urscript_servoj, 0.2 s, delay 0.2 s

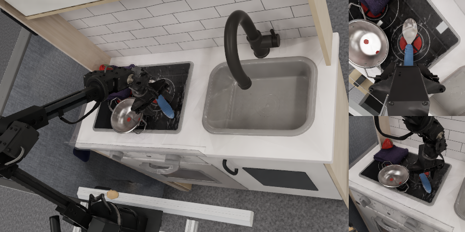R joints -9 14 31 11 41 -66, 297 -22 108, 9 11 -99, 73 -69 -1, 47. Camera 11 -500 764, 31 52 -80, 21 -86 -47
servoj([-0.1637, 0.2415, 0.5459, 0.2004, 0.7120, -1.1489])
rq_move(41)

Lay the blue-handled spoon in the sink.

servoj([-0.1696, 0.2458, 0.5456, 0.2045, 0.7039, -1.1521])
rq_move(45)
